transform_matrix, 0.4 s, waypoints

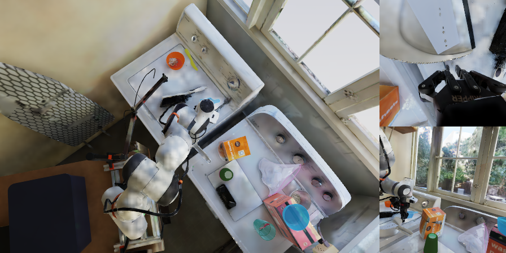R 446 423 30, -5 8 -100, -15 98 9, 23. Camera 320 123 1345, 4 19 -98, 98 -20 1
matrix: -0.987 -0.155 -0.045 0.446 -0.158 0.984 0.079 0.423 0.032 0.085 -0.996 0.030; gripper: 0.023

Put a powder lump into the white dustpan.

matrix: -0.987 -0.156 -0.048 0.443 -0.160 0.984 0.085 0.429 0.034 0.091 -0.995 0.023
